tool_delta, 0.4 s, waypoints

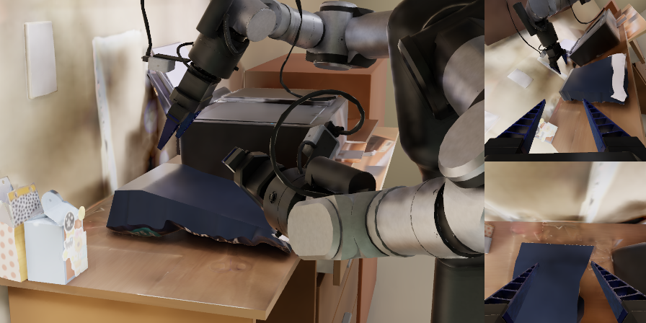R -139 277 1304, -54 83 13, 23 0 97, 103. L 4 269 989, -36 2 93, 64 73 24, 78. Camera 424, 0 24 97, 100 0 0

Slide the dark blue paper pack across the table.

R503494507500500500500 L515521496495508509499
